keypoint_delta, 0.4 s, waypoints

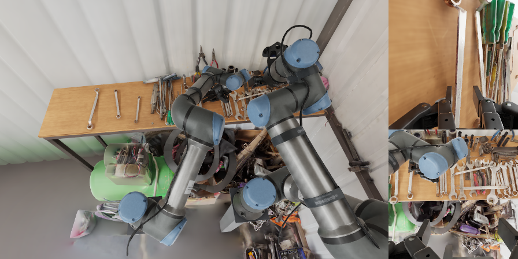R 267 631 582, -2 89 46, 100 -2 8, 88. L 27 1018 828, -78 63 -6, -63 -78 -4, 30. Camera 1050, -2 86 51, 100 2 0

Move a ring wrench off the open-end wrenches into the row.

R527523533536507482447504497 L485460500499500498507505500
